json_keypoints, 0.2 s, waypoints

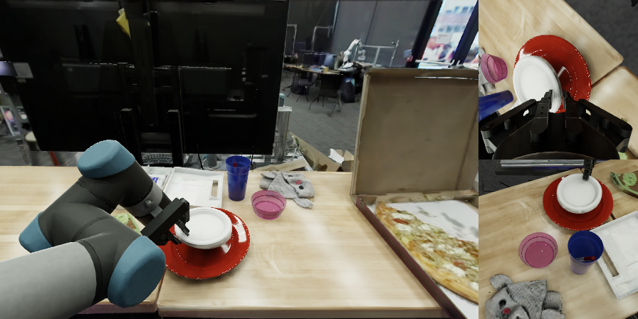R 363 37 86, 39 -18 -90, -82 38 -43, 19. Camera 2 -239 535, 84 29 -47, 35 -94 4
{"arm": {"points": [315.9, 58.0, 194.0, 378.7, 29.2, 94.0, 346.5, 44.1, 77.2]}}

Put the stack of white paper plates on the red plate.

{"arm": {"points": [317.9, 60.1, 165.2, 370.3, 34.0, 60.0, 353.7, 41.6, 51.8]}}
